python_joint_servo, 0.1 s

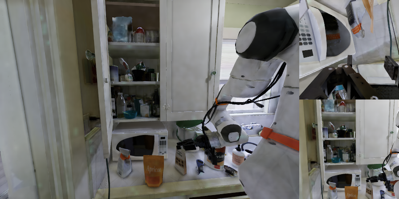R joints -21 -6 -24 -161 83 108 -140, 394 -64 243, 68 67 -31, -62 74 25, 52. Camera 14 369 593, 85 -51 -11, -52 -86 -1
arm.servo_j([-0.366, -0.104, -0.411, -2.805, 1.440, 1.882, -2.448])
arm.gripper.move(0.052)

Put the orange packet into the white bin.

arm.servo_j([-0.299, -0.136, -0.341, -2.869, 1.542, 1.980, -2.508])
arm.gripper.move(0.053)
